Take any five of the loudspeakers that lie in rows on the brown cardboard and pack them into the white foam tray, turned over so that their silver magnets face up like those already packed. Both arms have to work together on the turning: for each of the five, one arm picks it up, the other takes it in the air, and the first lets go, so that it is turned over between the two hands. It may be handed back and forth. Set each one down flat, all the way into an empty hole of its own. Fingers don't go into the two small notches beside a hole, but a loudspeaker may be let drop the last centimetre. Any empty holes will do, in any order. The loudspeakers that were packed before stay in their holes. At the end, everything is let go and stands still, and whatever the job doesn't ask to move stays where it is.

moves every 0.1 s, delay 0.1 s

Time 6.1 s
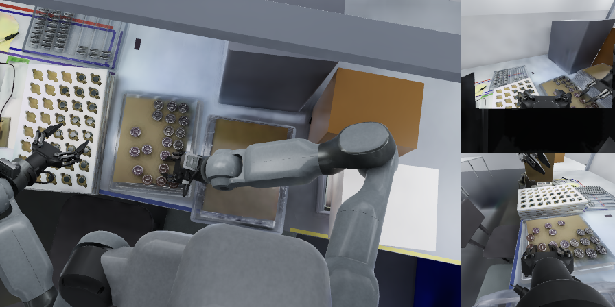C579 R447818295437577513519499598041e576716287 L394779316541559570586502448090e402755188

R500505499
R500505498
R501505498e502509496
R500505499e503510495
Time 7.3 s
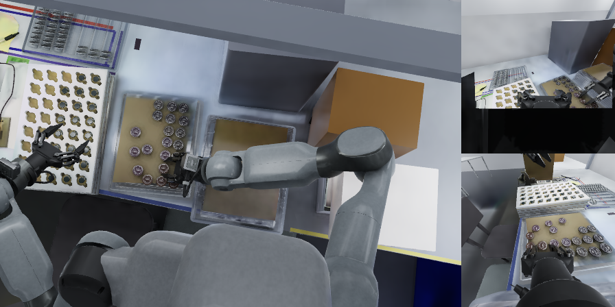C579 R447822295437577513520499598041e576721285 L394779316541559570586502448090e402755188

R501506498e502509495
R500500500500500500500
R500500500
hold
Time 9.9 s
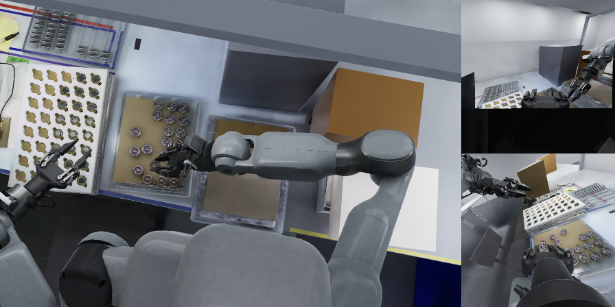C579 R443799293427568500526527593031e585717282 L405766303555537575580502440047e409747172

R495455506481508512490 L518478474510505493500e512481477
R494455506480509512490 L517478475510505493500e505474475
R494455505480509513490 L518481476508505493500
R494456502480508513490 L520481480509505493500
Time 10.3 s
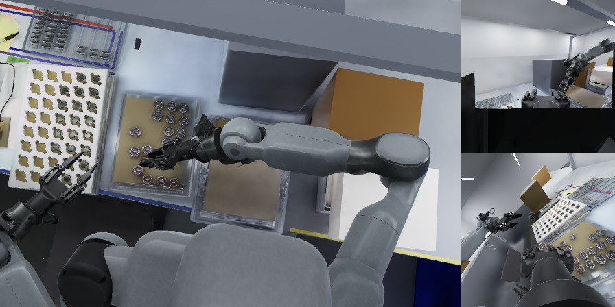C579 R440777293414550491528561574031e591715279 L413755292565517574575504434047e415740164

R494457502480508513490e509498495 L520480485510504493500e506485487
R493456502480508513490e507496496 L520480488510504492500e500481486
R494457501480507512490 L519485492508503492500
R494456501480507512490 L518486498508503493500
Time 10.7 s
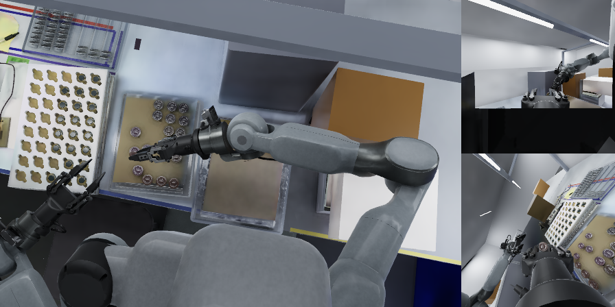C579 R437759294406531488522584549031e594716277 L421747286570500572572506431047e418736159

R494459500482507512490 L516487502507502493500e492492497
R495464500483507511490 L515489505506502494500e484486496
R496473499486505508490 L514494505504502495500
R497479499490504506490 L512493507504501495500
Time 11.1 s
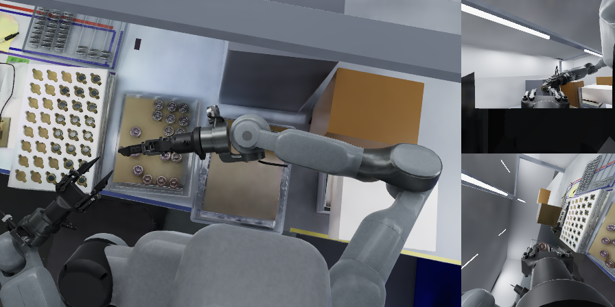C579 R434743294401513492511596524031e596719274 L427742287571487569570507429047e416734159

R498489500495502503490 L506495505503500497500e489494500
R500497499 L502498502e488490498
L501502499
hold
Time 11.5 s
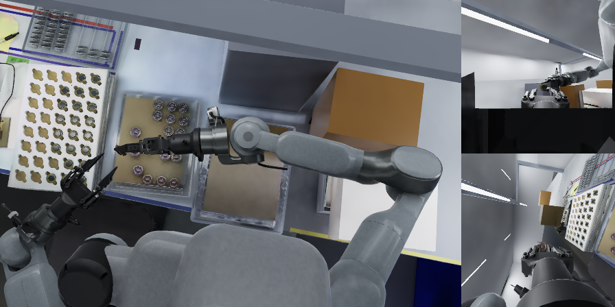C579 R433739294401509493508598517031e597720273 L429741289571482568570507429047e414733159

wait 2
L504498503
L509497507
L513495509e480485500
L515495510e475481500
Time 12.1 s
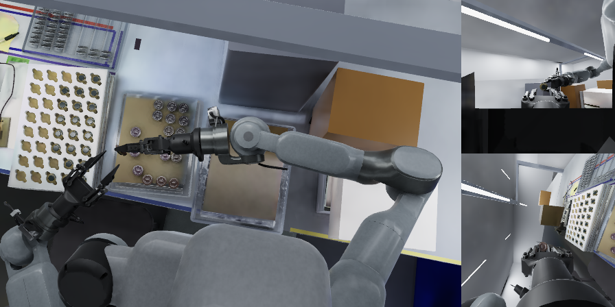C579 R434739294401509493508598517031e597720273 L431740291570482569571507430047e413733159

L514497506
L511497505
L506498504e487490501
L505498502e484487501
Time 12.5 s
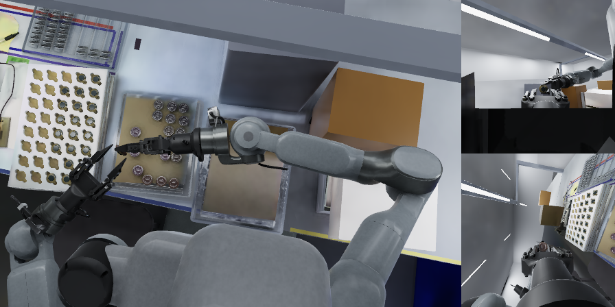C579 R434739294401509493508598517031e597720273 L435739293570482569571507430047e408729159

L503500500499501500460
L502500500499500500460
L501500500500500500465
L500500500500500500470
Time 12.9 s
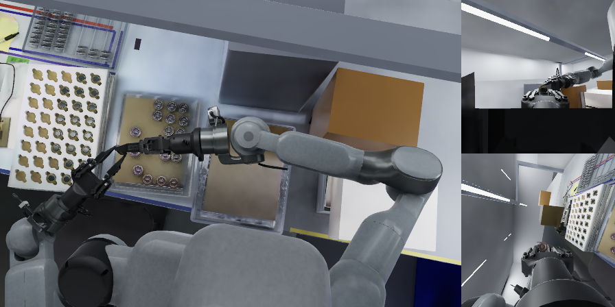C579 R434739294401509494508598517031e597720273 L436739294571482568570507429031e404726160

L500500500500500500470
L500500500500500500470
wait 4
R500500500500500500514
R500500500500500500512
R500500500500500500510
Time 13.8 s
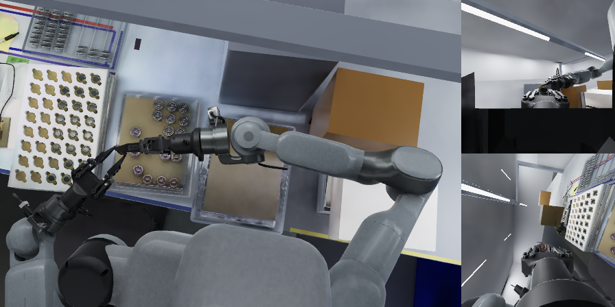C579 R434739294401509494508598517032e597720273 L436739294571482569570507429031e404726160

hold
hold
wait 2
R505499502 L495501497
R511499504 L491503494
